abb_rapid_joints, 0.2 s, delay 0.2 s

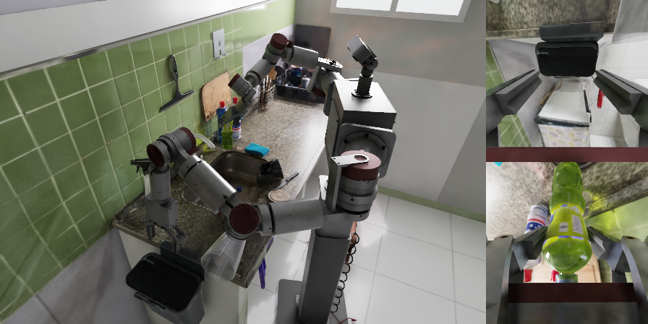R joints 17 90 -22 -58 80 102 -58, 503 -323 311, 42 -57 -71, 80 60 0, 58. L joints 2 55 -40 -53 -66 109 82, 547 476 303, 13 -5 -99, -93 33 -14, 81. Camera 218 1063 1040, 12 -82 -56, -99 -14 0
T_ROB_R: MoveAbsJ [16.9,90.4,-21.5,-57.9,80.1,102.5,-57.9], vmax, fine, tool0;
T_ROB_R: g_MoveTo 57.7;
T_ROB_L: MoveAbsJ [1.9,54.7,-40.2,-53.1,-65.8,109.4,82.3], vmax, fine, tool0;
T_ROB_L: g_MoveTo 81.0;

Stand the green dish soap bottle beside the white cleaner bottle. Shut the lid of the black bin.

T_ROB_R: MoveAbsJ [22.0,81.4,-23.1,-82.3,85.0,103.7,-43.6], vmax, fine, tool0;
T_ROB_R: g_MoveTo 16.9;
T_ROB_L: g_MoveTo 82.6;
